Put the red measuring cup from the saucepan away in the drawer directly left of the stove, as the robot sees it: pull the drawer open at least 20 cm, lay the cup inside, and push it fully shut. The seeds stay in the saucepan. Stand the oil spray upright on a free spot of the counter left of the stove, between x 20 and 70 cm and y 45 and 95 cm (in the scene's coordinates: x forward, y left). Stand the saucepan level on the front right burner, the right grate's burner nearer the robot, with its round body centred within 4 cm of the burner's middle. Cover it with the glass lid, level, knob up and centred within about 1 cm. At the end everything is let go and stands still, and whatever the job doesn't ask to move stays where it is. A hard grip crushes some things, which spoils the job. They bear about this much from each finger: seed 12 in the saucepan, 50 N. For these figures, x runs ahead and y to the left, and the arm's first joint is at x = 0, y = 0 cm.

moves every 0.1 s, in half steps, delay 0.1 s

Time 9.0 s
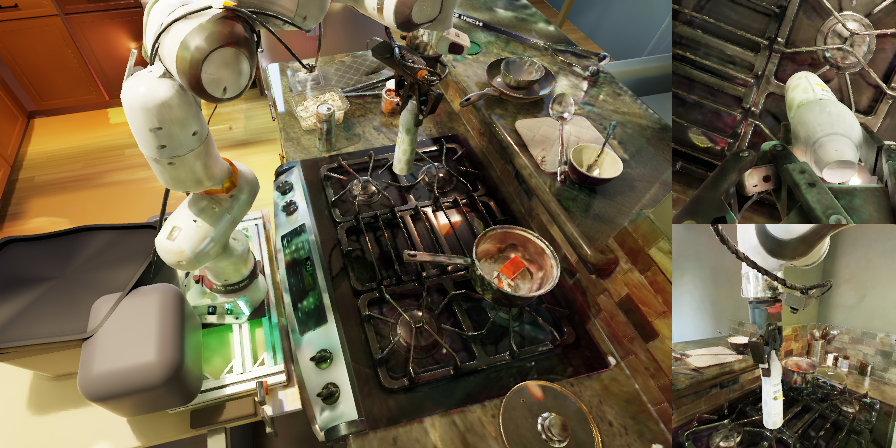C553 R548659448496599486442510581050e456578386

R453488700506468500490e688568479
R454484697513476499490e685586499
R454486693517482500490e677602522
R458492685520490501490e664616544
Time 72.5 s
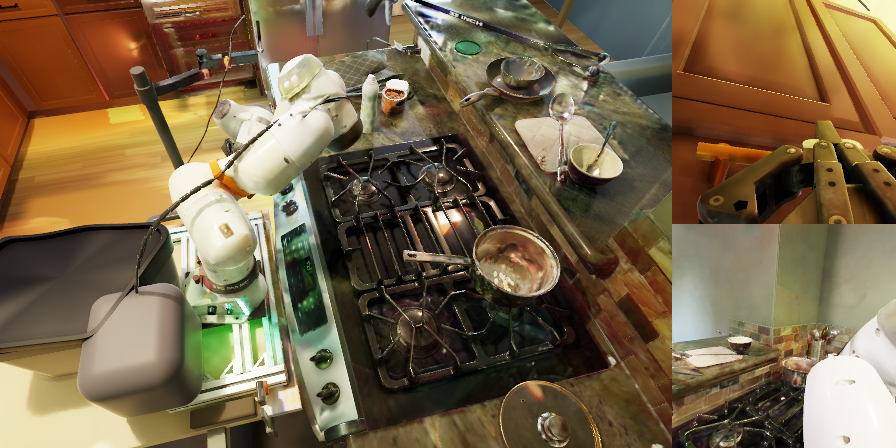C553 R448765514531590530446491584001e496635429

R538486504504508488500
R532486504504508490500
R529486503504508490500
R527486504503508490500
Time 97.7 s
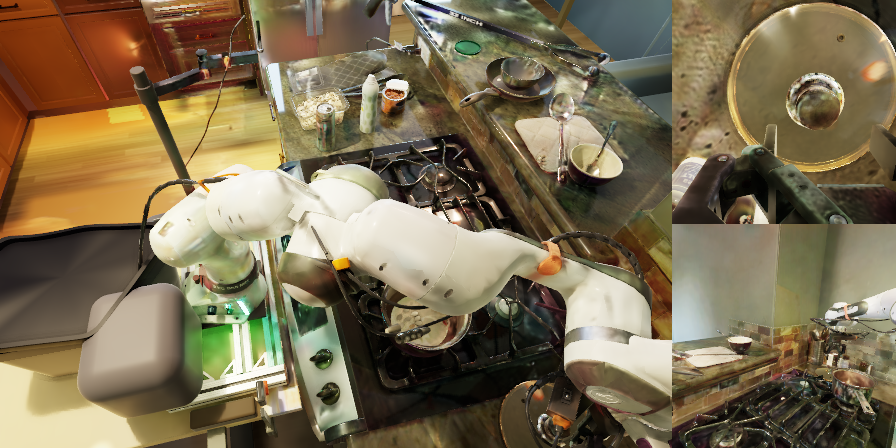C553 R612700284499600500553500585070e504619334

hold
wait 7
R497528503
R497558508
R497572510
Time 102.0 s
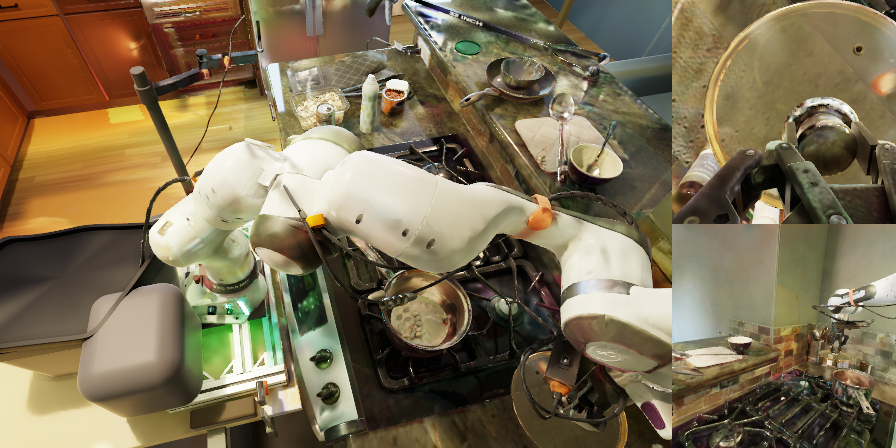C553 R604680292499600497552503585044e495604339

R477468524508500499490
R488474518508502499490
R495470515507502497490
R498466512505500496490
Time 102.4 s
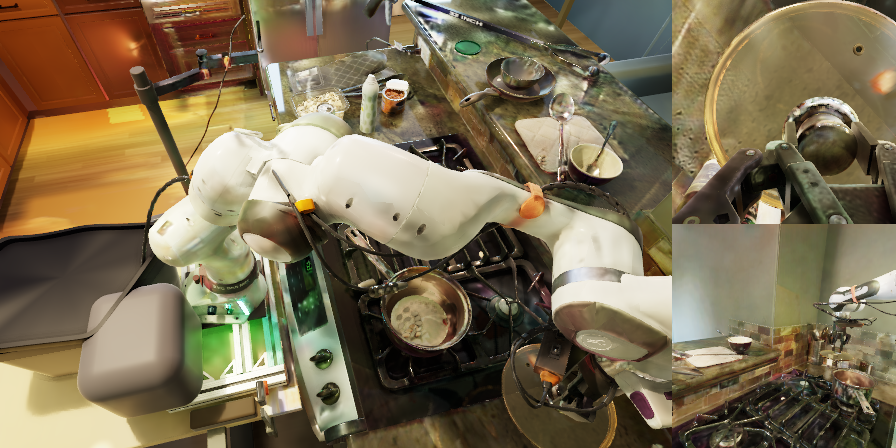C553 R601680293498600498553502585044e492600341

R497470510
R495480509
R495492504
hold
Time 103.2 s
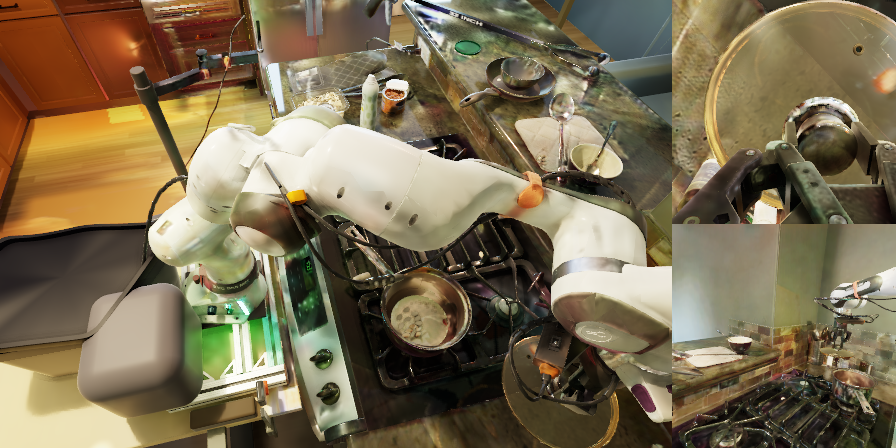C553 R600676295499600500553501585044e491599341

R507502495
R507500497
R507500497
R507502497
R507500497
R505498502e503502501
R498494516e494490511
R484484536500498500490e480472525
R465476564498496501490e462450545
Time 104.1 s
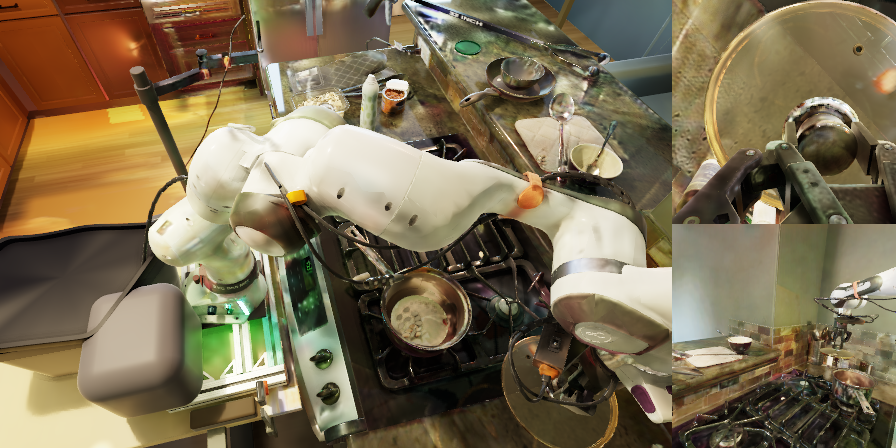C553 R600676296499600500552500585044e490598342

R438466587494494502490e437428568
R410462603493496503490e410408588
R382462610493498503490e386400604
R356468609492500501490e364400613
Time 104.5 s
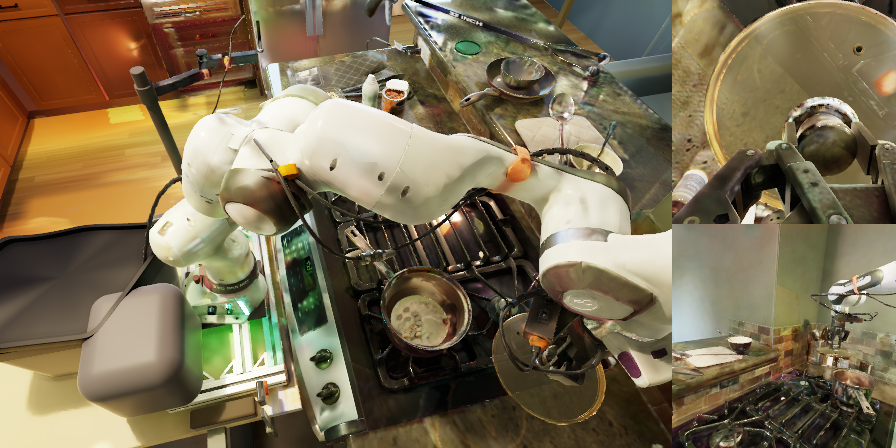C553 R596673307498600501549500587044e485592348

R337480604492504501490e348406615
R324492598493506499490e334418614
R319504592495508498490e328434610
R324514583496510495490e329450601
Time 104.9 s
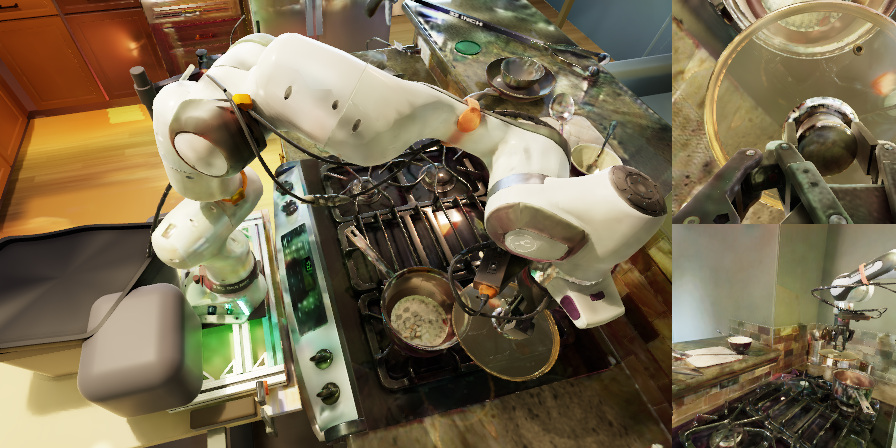C553 R576669325496600500548502588044e468581362

R335520572497510493490e336466591
R354524561499510492490e353478578
R379524548499510492490e374488563
R411518531497508493490e404496545
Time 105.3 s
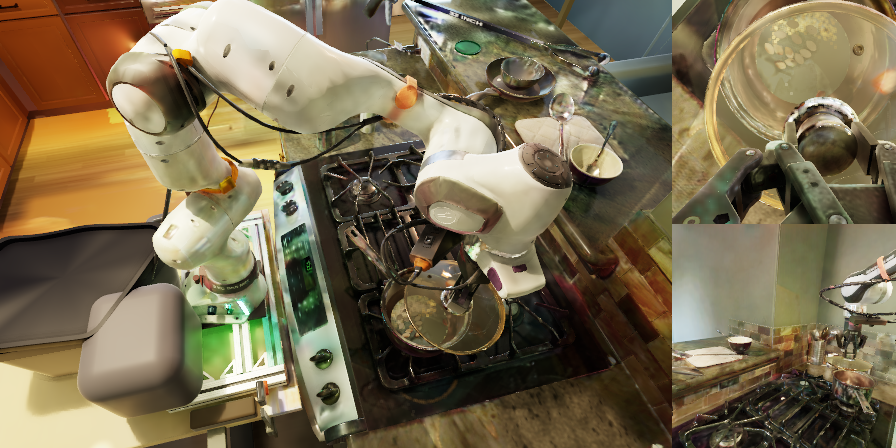C553 R558671334496600501550501587044e452576372

R443512519497506493490e432498529
R467506509498506494490
R482504503498506494490
R489502500498506494490
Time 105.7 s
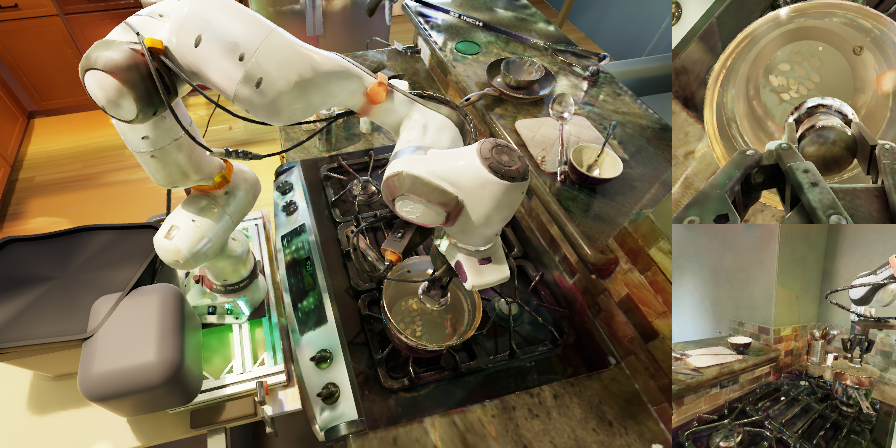C553 R551673337497600500551501586044e444575376

R492502501498506494490
R490502502499506496490
R491500504499504496490
R491498504
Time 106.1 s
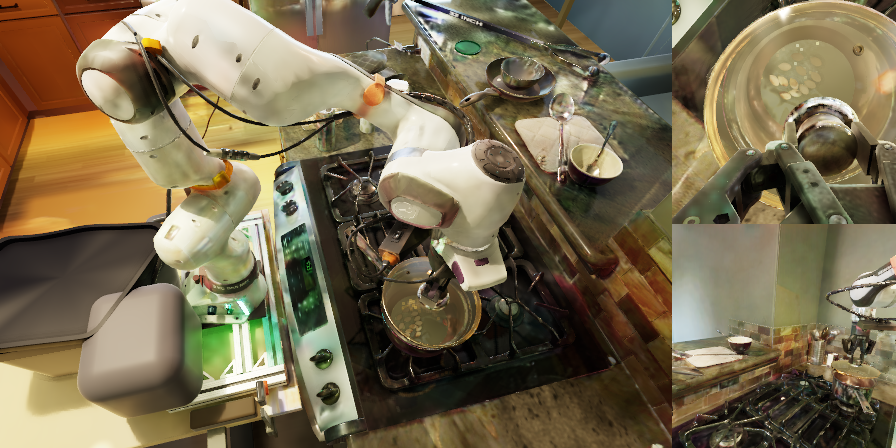C553 R550673337498600500551501586044e443575376

R494498502
hold
hold
hold
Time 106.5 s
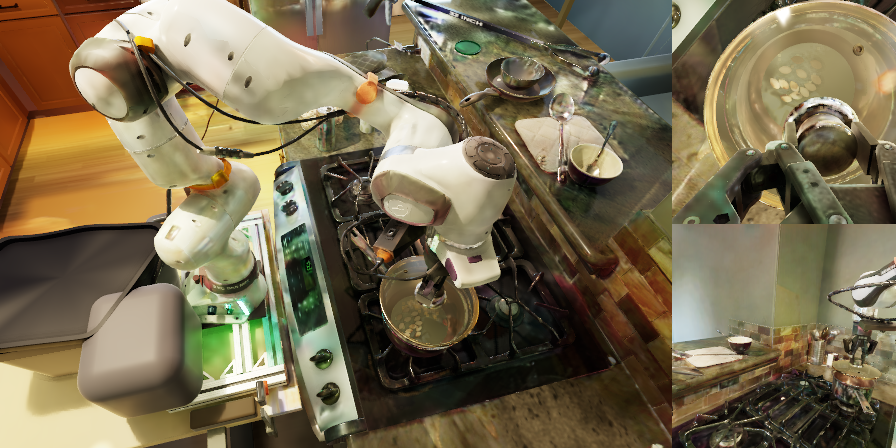C553 R549673337499600499552501585044e441576377

R504502499
R504502499
R504502499
R504502499
R504502499
R504502499
R504502499
R503520501
R501538502
R501542502
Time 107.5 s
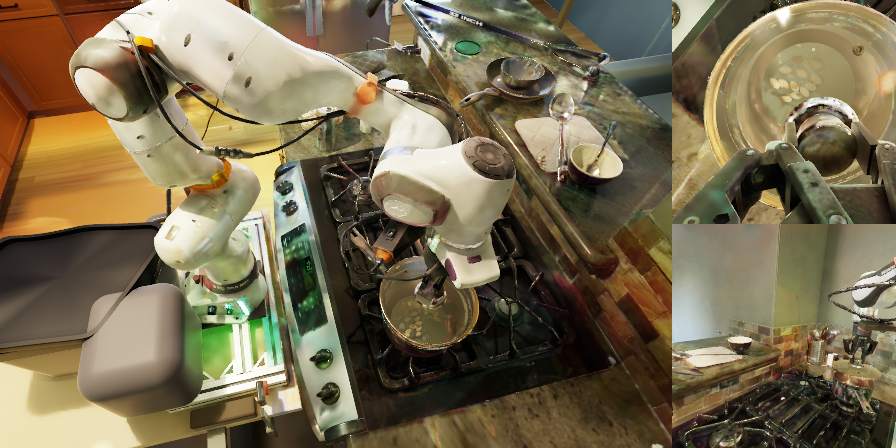C553 R549674337500600499553501585044e441576377

R499538503
R499528503
R499520503
R500512504
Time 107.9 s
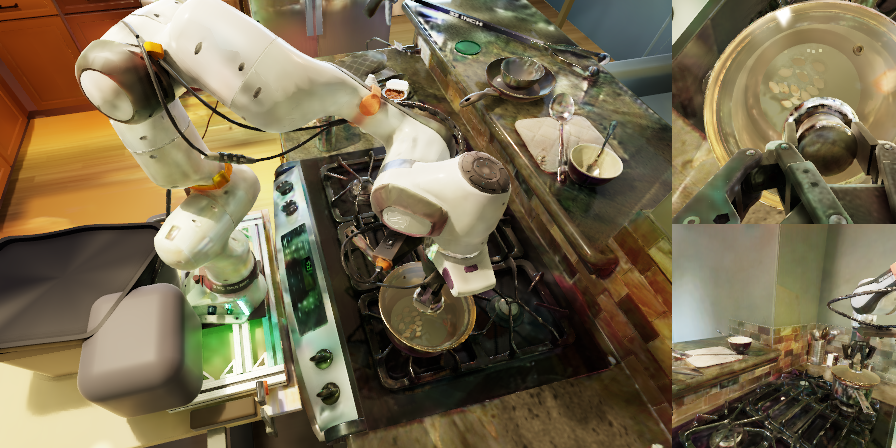C553 R549679337499600500553501585044e443575376

R500508504
R498506505
R497506503
R497506503500500500531
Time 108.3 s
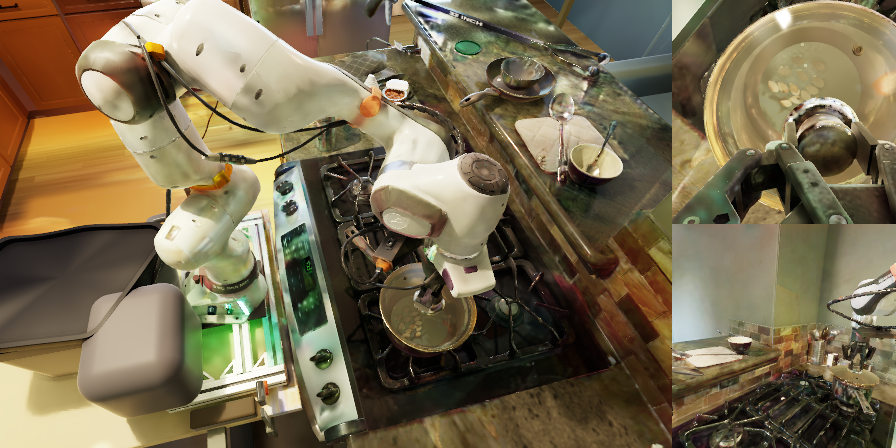C553 R549680337500600500552501585044e443575376

R497506503500500500531
R497506503500500500531
R495506504500500500522
R495506504501500502513
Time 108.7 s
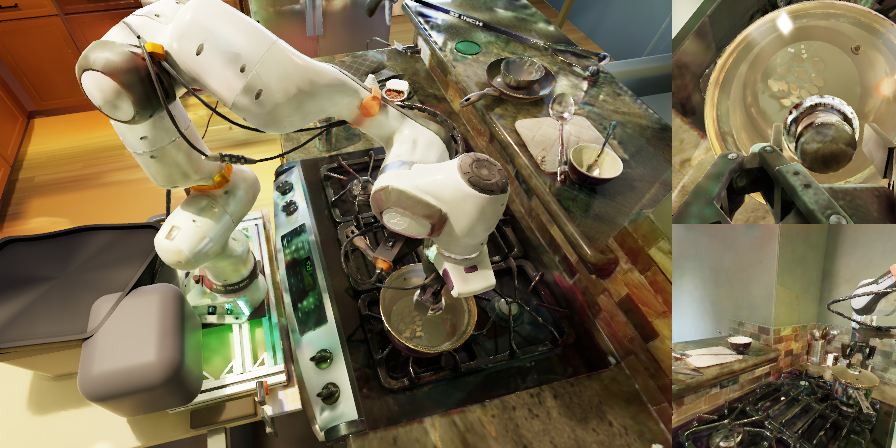C553 R550680337500600499552501585066e443575376

R495506504
R496504501
hold
hold
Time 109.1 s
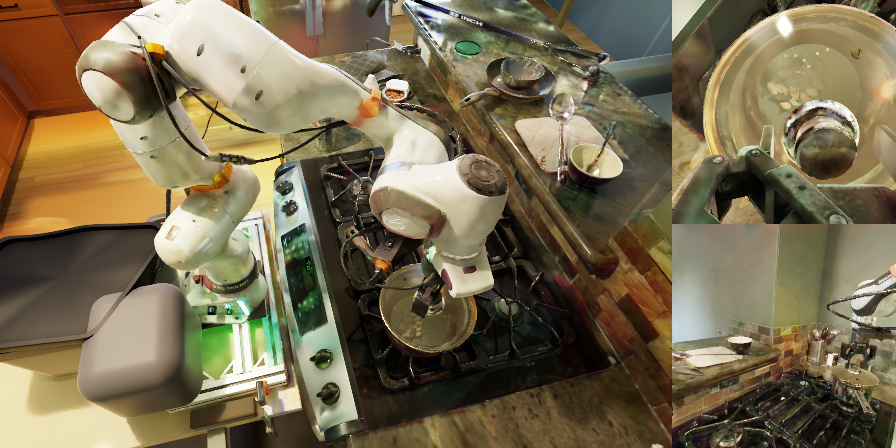C553 R549680337499600500552501585074e443575376

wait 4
R500452500
R500404500
R498360501
R496330500
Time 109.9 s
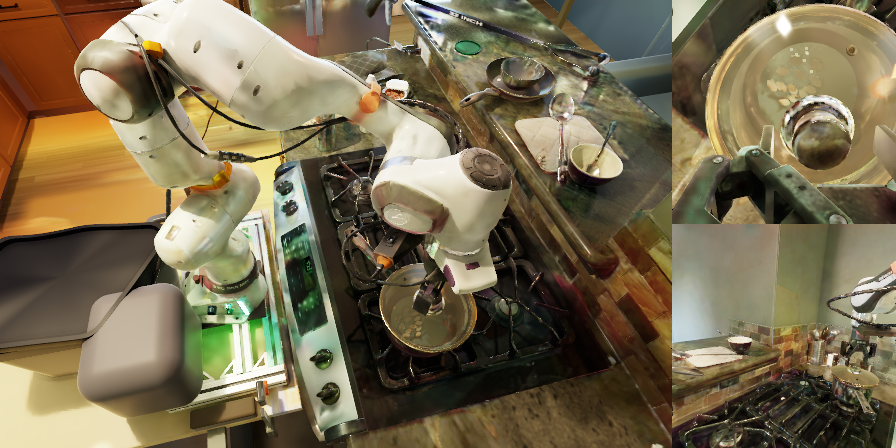C553 R550675338500600500552501585074e442576376

R493370499
R492420497
R491468495
R493494492
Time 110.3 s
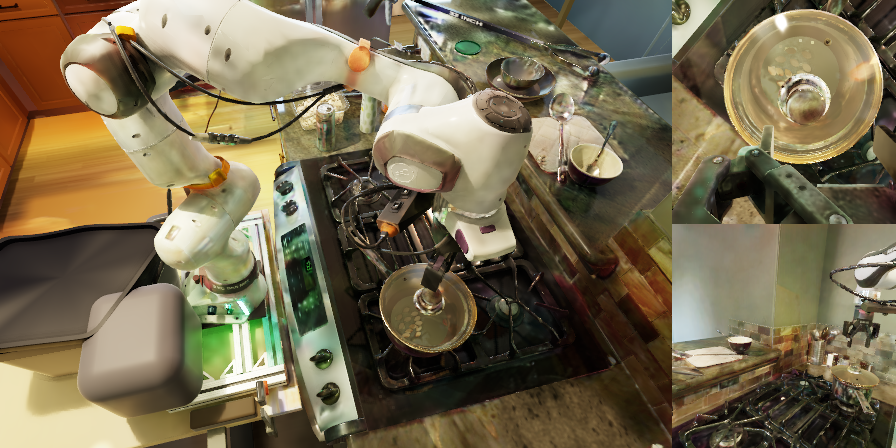C553 R550657338501600498552501585074e437576379

R495498493
R500498494
R503496497
R504498499
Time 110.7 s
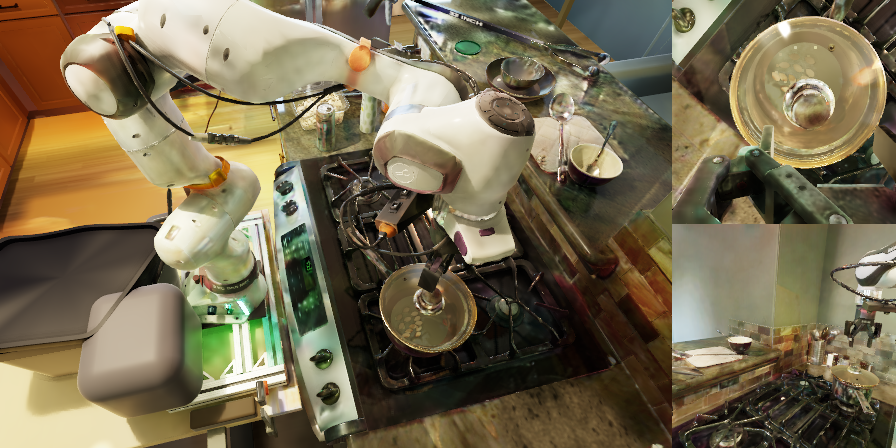C553 R549657337499600500553501585074e437576378

R504498500
hold
hold
hold
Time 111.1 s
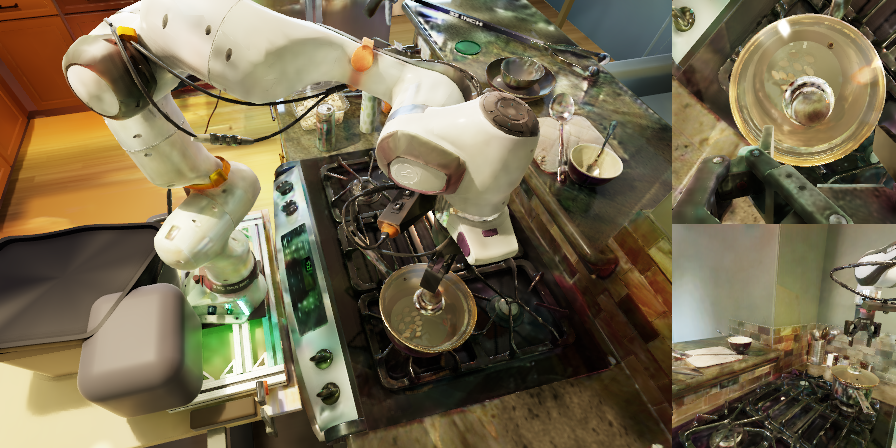C553 R549657337499600500553501585074e438576378

hold
hold
hold
hold
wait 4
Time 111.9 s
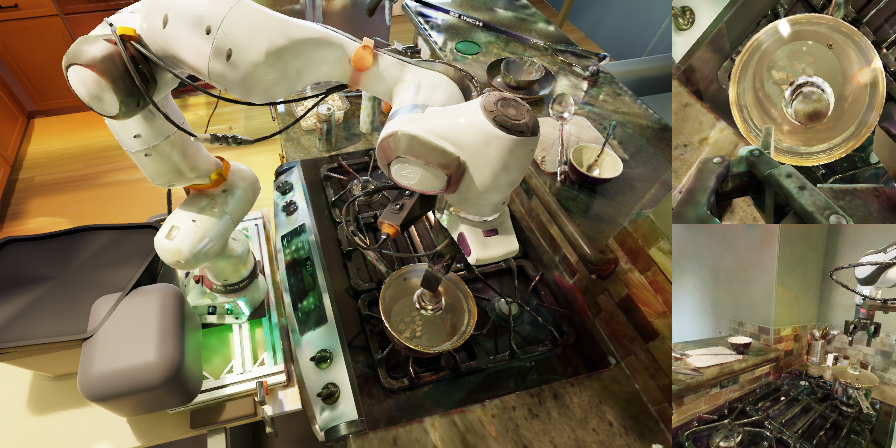C553 R549657337499600500552501585074e438576378

hold
hold
hold
hold
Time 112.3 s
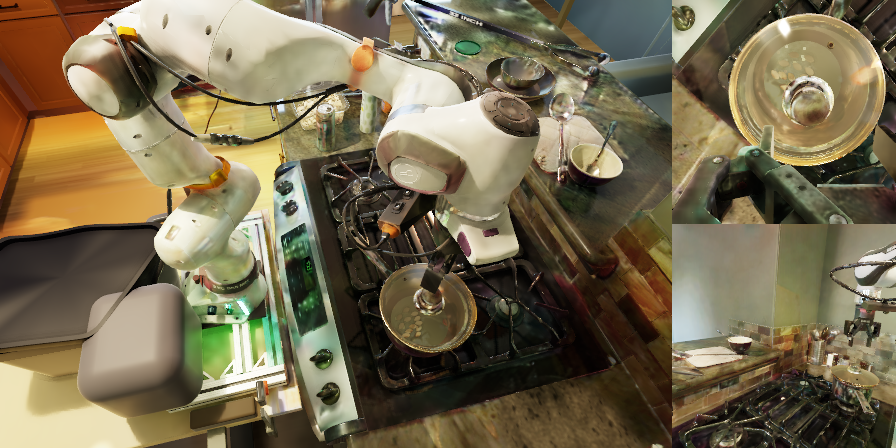C553 R549657337499600500552501585074e438576378

done
